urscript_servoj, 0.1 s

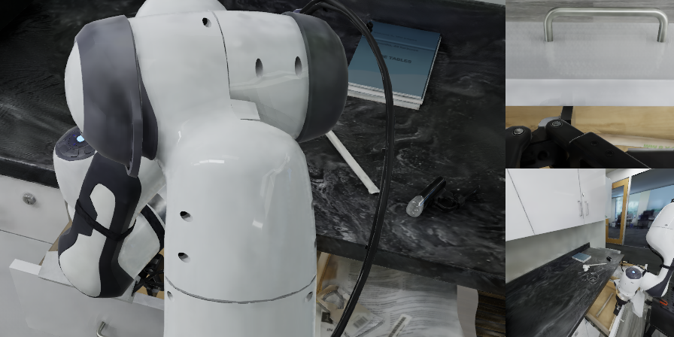R joints 21 26 17 -135 -42 162 72, 383 347 -71, 13 1 -99, -6 100 0, 87. Camera -256 -109 871, 69 27 -67, 36 -93 0
servoj([0.3690, 0.4580, 0.3014, -2.3586, -0.7408, 2.8301, 1.2618])
rq_move(1)

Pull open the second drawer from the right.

servoj([0.3313, 0.3883, 0.3665, -2.4660, -0.6636, 2.8359, 1.2352])
rq_move(2)
